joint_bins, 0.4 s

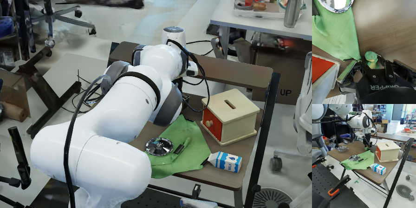R joints 2 85 21 -37 -25 119 33, 769 138 10, -1 0 -100, 28 96 0, 60. Camera -612 -423 1129, 74 33 -59, 41 -91 0

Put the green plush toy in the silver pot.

126 131 136 132 119 126 130 172
